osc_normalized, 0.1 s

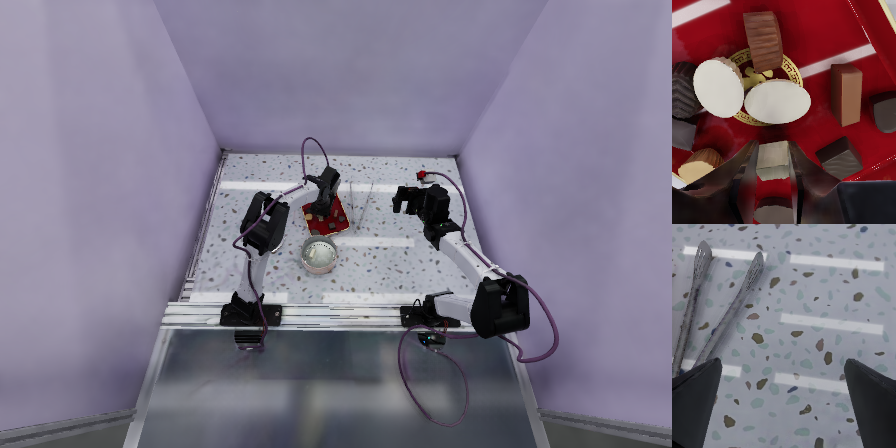R 376 -227 182, 91 18 -38, 16 -98 -8, 88. L 389 76 28, 30 -10 -95, -33 -94 -1, 22. Camera -177 48 959, 49 -3 -87, 0 -100 3

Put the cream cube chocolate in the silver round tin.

[0.000, 0.000, 0.000, 0.000, 0.000, 0.000, -1.00, 0.000, 0.000, 0.000, 0.000, 0.000, 0.000, 0.79]
